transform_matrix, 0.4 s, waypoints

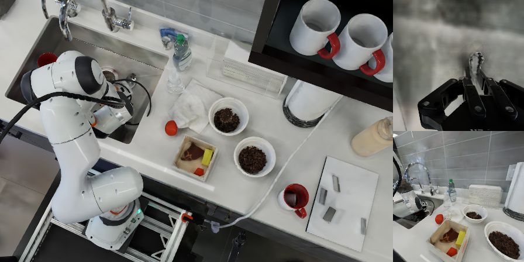R 393 237 -159, 16 3 -99, -17 99 0, 16. Camera -8 -307 1401, 27 12 -96, 41 -91 0
matrix: -0.972 -0.170 0.164 0.393 -0.167 0.985 0.032 0.237 -0.167 0.003 -0.986 -0.159; gripper: 0.016

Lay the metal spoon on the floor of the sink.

matrix: -0.971 -0.172 0.164 0.393 -0.170 0.985 0.031 0.237 -0.167 0.003 -0.986 -0.157; gripper: 0.030
